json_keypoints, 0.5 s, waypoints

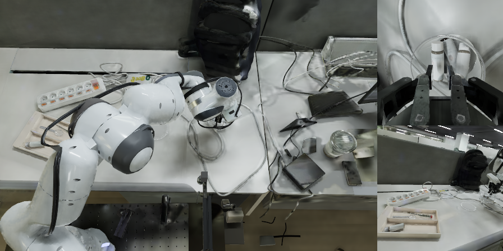R 551 -503 79, 27 -7 -96, -92 27 -27, 26. Camera -40 -352 1150, 44 -1 -90, 0 -100 1
{"arm": {"points": [519.3, -495.0, 194.4, 572.5, -509.3, 85.3, 529.8, -496.8, 72.7]}}

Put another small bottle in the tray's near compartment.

{"arm": {"points": [531.1, -500.9, 172.2, 584.4, -515.2, 63.2, 541.4, -503.0, 50.5]}}
